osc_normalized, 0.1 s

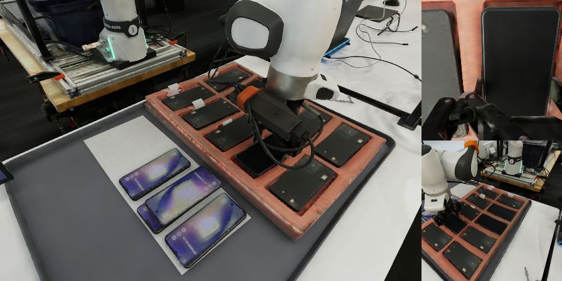R 698 -85 48, 0 -6 -100, -99 15 0, 75. Camera 858 -480 466, -47 54 -69, 74 67 2

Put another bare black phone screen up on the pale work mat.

[-0.129, -0.071, 0.015, 0.000, 0.000, 0.000, 0.00]
